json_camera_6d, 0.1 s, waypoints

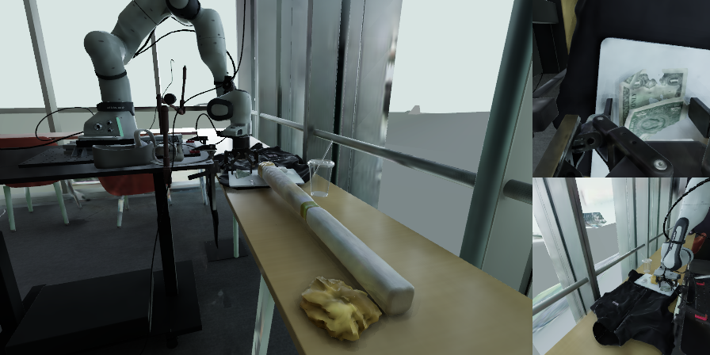R -108 -18 1255, -1 96 28, 96 -7 27, 80. Camera 372, 0 -96 -28
{"arm": {"position": [-0.108, -0.018, 1.255], "rotation": [-0.274, -0.271, 0.923, 0.962, -0.067, 0.266], "gripper": 0.080}}

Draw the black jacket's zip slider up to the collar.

{"arm": {"position": [-0.107, -0.052, 1.246], "rotation": [-0.283, -0.267, 0.921, 0.959, -0.077, 0.273], "gripper": 0.079}}
